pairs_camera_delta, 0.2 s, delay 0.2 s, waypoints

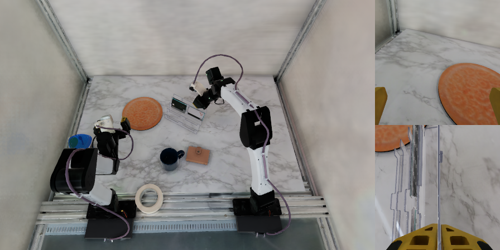R 41 -108 1073, -57 25 79, 50 -66 57, 2. L -345 -18 985, -18 -75 64, 97 -23 0, 93. Camera 970, 2 -51 -86

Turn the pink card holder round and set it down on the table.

R: position x=+1 y=+2 z=+1 rotation rx=+0.2 ry=+0.2 rz=-0.5 grip=+6 | L: position x=+0 y=+0 z=+0
